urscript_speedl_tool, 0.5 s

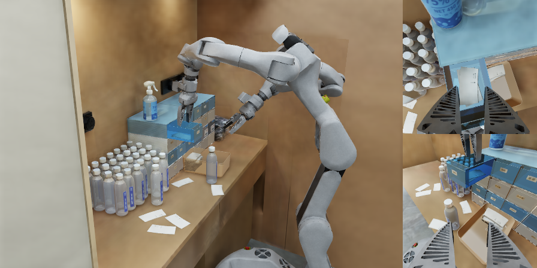R 148 729 2078, -71 65 -27, -35 0 94, 77. L -90 658 1996, -15 98 16, 61 -4 79, 58. Camera 991, 0 34 94, 100 0 0

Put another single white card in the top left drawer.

speedl(in_tool([0.000, 0.000, 0.000, 0.00, 0.00, 0.00]), a=5) # right
rq_move(93) # right
speedl(in_tool([0.006, -0.003, -0.028, 0.00, 0.00, 0.00]), a=5) # left
rq_move(133) # left
